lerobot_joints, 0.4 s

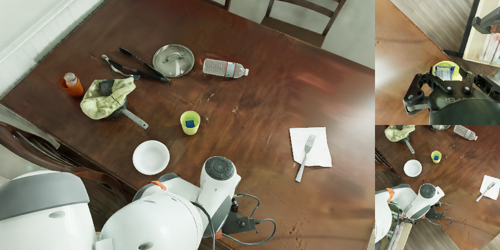R joints 64 -19 -137 -147 -49 150 -40, 393 131 68, 3 -18 -98, -98 -20 1, 80. Camera 317 -4 1011, -1 45 -89, 100 1 -1
{"j1.pos": 63.8, "j2.pos": -18.9, "j3.pos": -137.0, "j4.pos": -147.1, "j5.pos": -49.0, "j6.pos": 150.3, "j7.pos": -39.5, "grip.pos": 95}

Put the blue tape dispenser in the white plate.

{"j1.pos": 64.8, "j2.pos": -21.0, "j3.pos": -137.9, "j4.pos": -145.6, "j5.pos": -50.2, "j6.pos": 150.3, "j7.pos": -38.0, "grip.pos": 95}
